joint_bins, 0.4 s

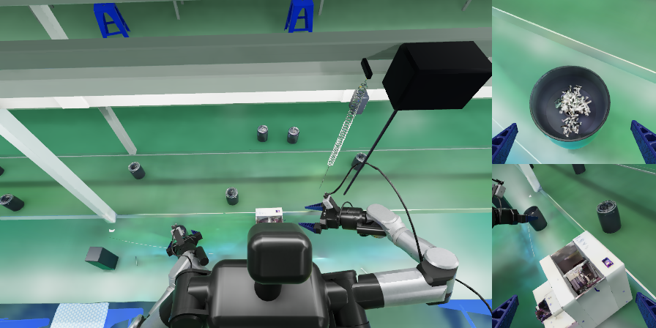R joints -22 -98 41 -111 8 -43 3, 337 -185 269, 29 88 -38, 84 -42 -34, 102. L joints 20 41 -18 -132 -22 67 18, 313 378 84, 69 39 -61, 50 -87 0, 102. Camera -107 36 1345, 55 2 -83, 0 -100 -3

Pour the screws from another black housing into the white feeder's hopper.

128 128 128 128 128 128 128 253 115 122 128 160 127 110 123 219
